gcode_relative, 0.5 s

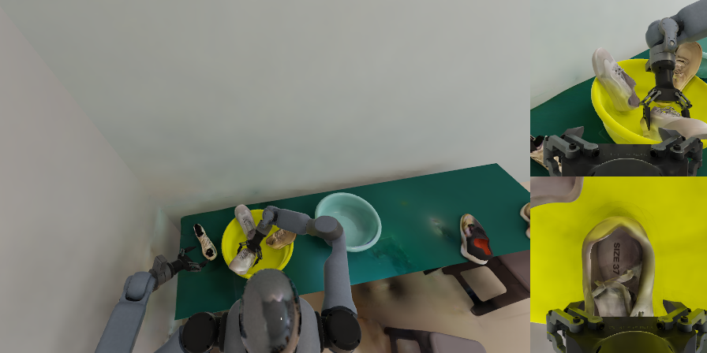R 323 143 105, -68 51 -52, -55 -83 -9, 102. L 321 325 257, 60 -55 -58, -63 -77 9, 103. Camera -41 -4 1304, 62 2 -78, 1 -100 -3

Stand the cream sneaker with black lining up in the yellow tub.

T1 G91 G1 X28.8 Y-37.8 Z130.5 A5.9 B-6.4 C-0.8 S103.2
T2 G91 G1 X0.0 Y0.0 Z0.0 A0.0 B0.0 C0.0 S102.7
